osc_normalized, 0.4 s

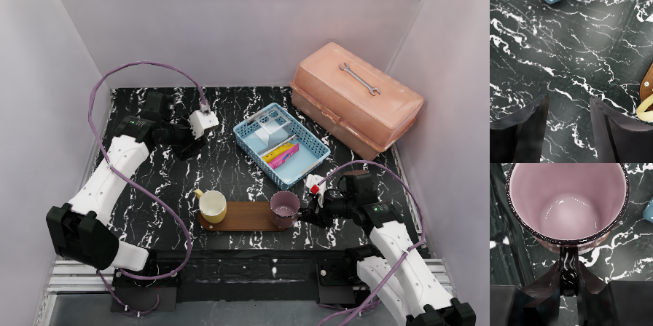R 145 -160 111, 22 80 -55, 94 -33 -9, 14. L 324 158 216, 40 -56 -72, -90 -38 -21, 41. Camera -170 15 943, 51 0 -86, 0 -100 0

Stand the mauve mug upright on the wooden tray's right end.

[0.000, 0.001, -0.075, 0.001, 0.000, -0.002, 1.00, 0.000, 0.000, 0.000, 0.000, 0.000, 0.000, 0.03]
